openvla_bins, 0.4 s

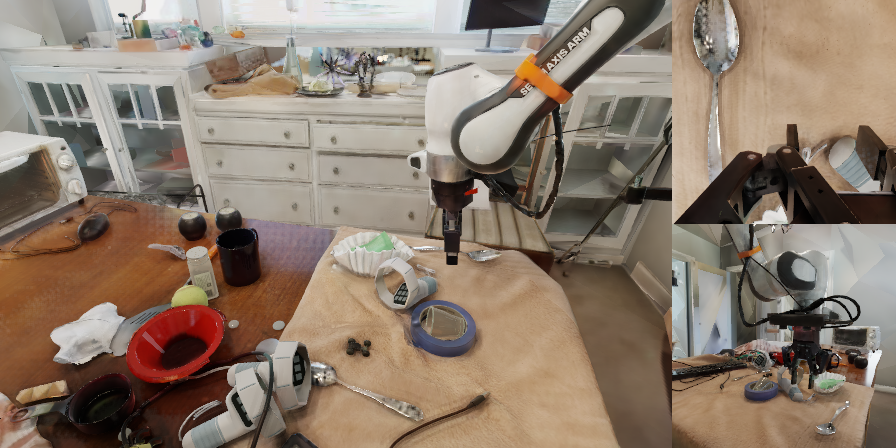R 231 57 742, 15 87 47, -26 50 -83, 48. Camera 507, -1 -86 -51

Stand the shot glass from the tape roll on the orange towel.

111 141 87 123 132 102 139
